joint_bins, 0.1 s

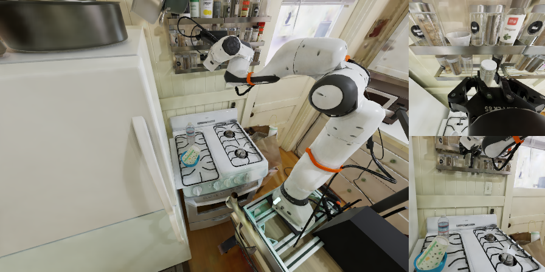R joints 12 0 0 -101 -60 156 -113, 739 134 561, 92 -17 -36, -18 -98 -1, 43. Camera -121 582 799, 67 -33 -67, -44 -90 1

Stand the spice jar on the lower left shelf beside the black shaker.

128 132 128 133 130 128 126 9
